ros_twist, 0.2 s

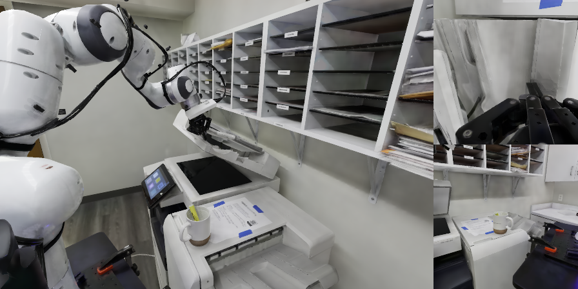R 693 239 294, 33 -14 -94, -88 33 -35, 1. Camera 11 -466 592, 70 64 -32, 68 -74 0

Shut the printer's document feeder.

twist: {linear: {x: -0.068, y: 0.025, z: -0.118}, angular: {x: 0.04, y: 0.08, z: 0.00}}
gripper: {position: 0.001}
